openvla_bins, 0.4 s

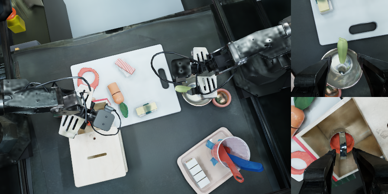R -186 63 680, 9 27 96, -34 91 -22, 29. L 137 -41 684, -35 26 90, -14 -96 23, 44. Camera 769, 1 -22 -97

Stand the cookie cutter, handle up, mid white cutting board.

128 128 128 128 128 128 120 123 133 143 129 129 131 190
